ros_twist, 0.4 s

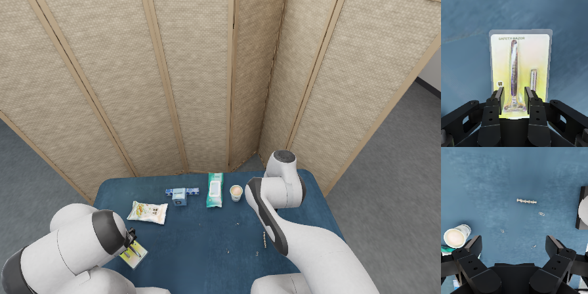R 328 -252 317, 0 1 -100, -100 1 0, 85. L 288 425 54, -1 0 -100, -78 63 1, 29. Camera -69 -28 1145, 67 -4 -74, -8 -100 -1

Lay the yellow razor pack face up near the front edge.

right_twist: {linear: {x: 0.000, y: 0.000, z: 0.000}, angular: {x: 0.00, y: 0.00, z: 0.00}}
right_gripper: {position: 0.085}
left_twist: {linear: {x: -0.002, y: 0.001, z: -0.028}, angular: {x: 0.00, y: 0.00, z: 0.00}}
left_gripper: {position: 0.029}
